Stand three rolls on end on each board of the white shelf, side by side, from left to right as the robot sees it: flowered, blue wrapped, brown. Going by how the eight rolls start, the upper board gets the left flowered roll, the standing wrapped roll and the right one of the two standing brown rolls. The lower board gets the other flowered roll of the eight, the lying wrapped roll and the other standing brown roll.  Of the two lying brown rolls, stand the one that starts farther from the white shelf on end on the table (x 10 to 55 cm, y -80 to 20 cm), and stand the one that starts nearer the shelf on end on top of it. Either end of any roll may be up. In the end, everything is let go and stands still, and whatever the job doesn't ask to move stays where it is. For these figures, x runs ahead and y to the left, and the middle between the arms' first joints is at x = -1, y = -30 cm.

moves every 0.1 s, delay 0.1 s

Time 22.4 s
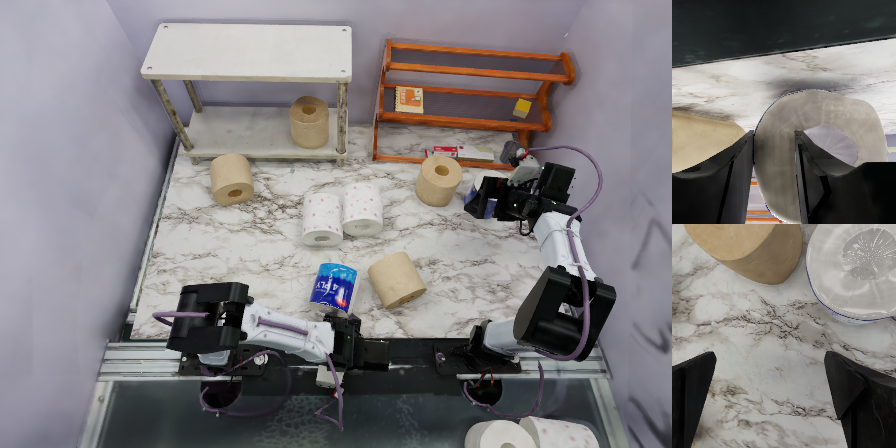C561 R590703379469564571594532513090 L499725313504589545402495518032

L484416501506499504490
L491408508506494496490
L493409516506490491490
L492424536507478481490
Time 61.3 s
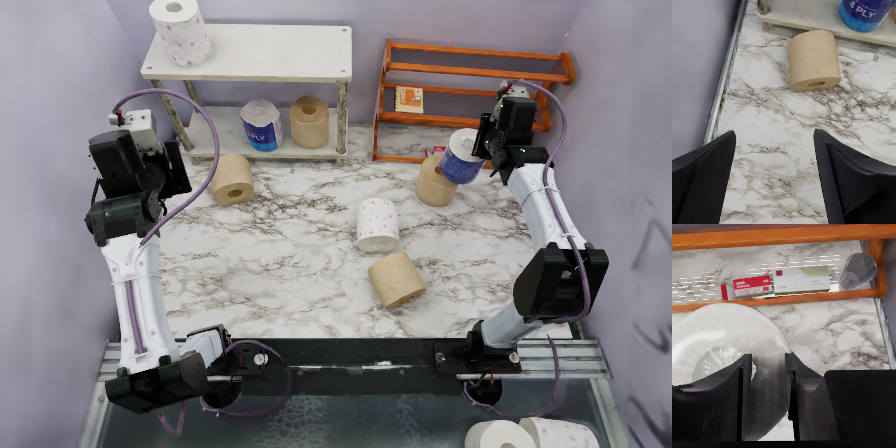C561 R583674409509554584599502488026 L409653370483552584598501520064

R421485501501483502490
R419489502501482503490
R418493499501481503490
R417493497501480503490
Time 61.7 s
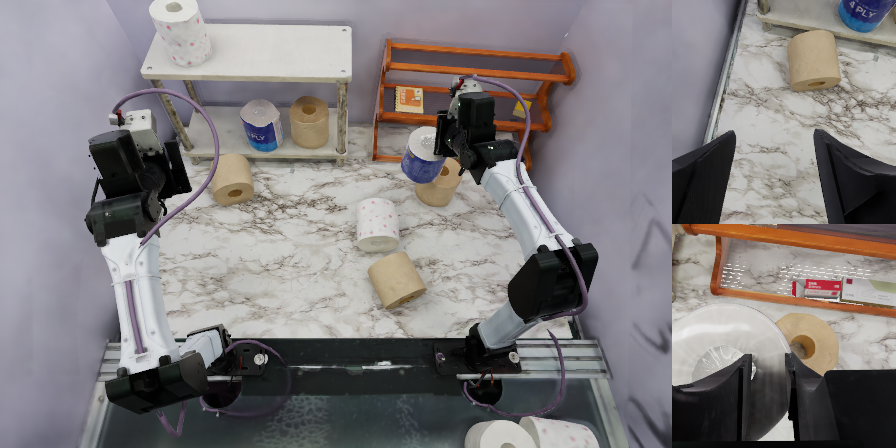C561 R559673408493554584600503507026 L409653370483552584598501520064

R417494493501479503490
R415494490502479503490
R416498486501478502490
R417501484501478502490
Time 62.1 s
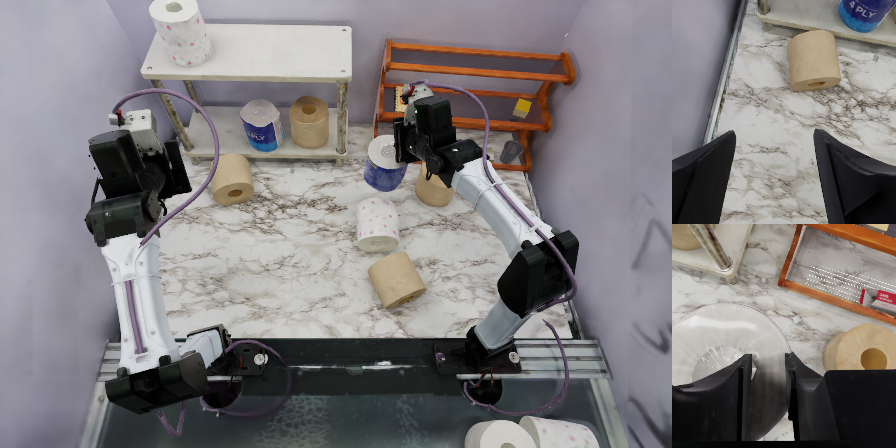C561 R533675405474556579596504528026 L409653370483552584598501520064

R418504481502477501490
R420507479502477501490
R422511476503477500490
R423513476503477501490
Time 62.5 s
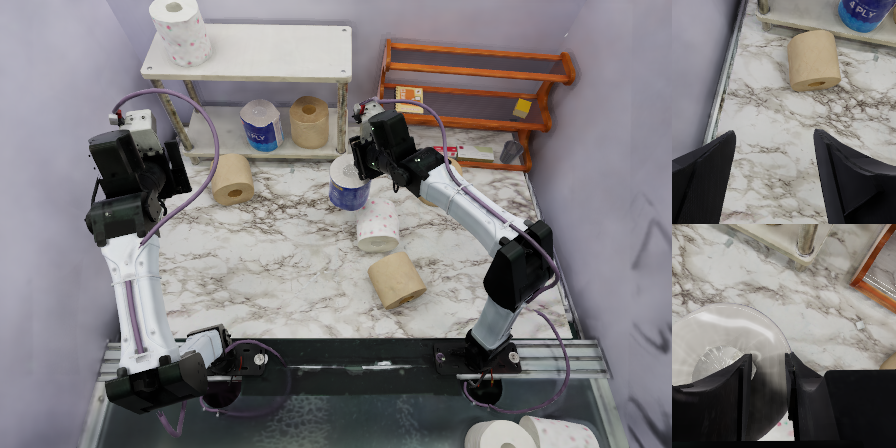C561 R508682396458560568587504550026 L409653370483552584598501520064

R427518476504478501490
R430522475504479501490
R442528481505484502490
R452536485504487503490
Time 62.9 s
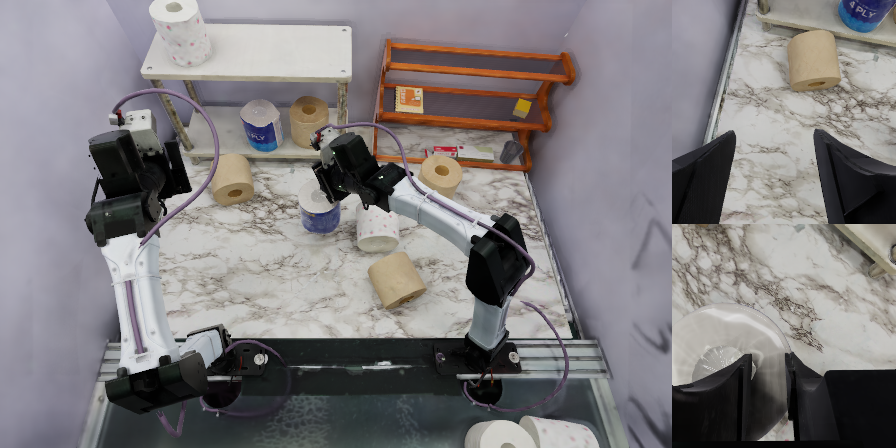C561 R487692386446563556574503567026 L409653370483552584598501520064

R471541493503492503490
R483542499502496502490
R491532503503498502490
R492522504503499503490
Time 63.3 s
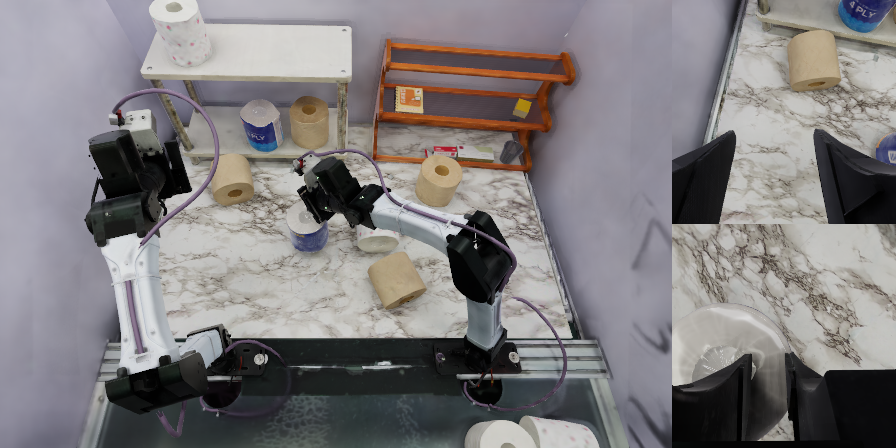C561 R480707381443565551569503573026 L409653370483552584598501520064

R493514503503499503490
R495513502502499502490
R496510501
R497510500
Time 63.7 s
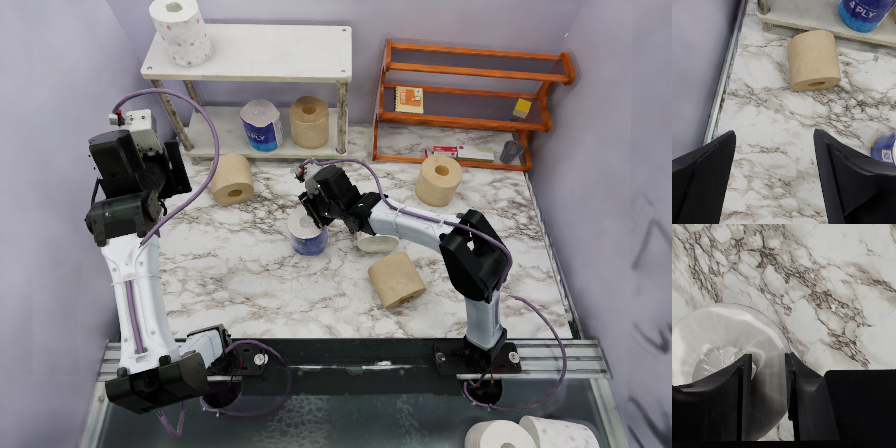C561 R480712382442563552569503573026 L409653370483552584598501520064

R497509500
R497509499
R497509499
R497509499
